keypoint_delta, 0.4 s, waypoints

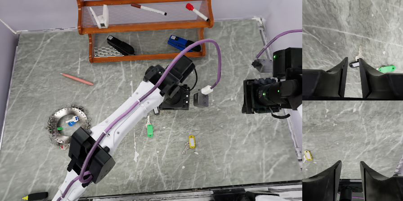R 322 610 174, -2 97 26, 100 0 7, 40. L 65 690 214, 35 94 0, -10 3 -99, 26. Camera 748, -1 95 31, 100 1 0

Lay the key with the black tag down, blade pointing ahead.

R501504504494501498503501498 L502503493498498492501502482
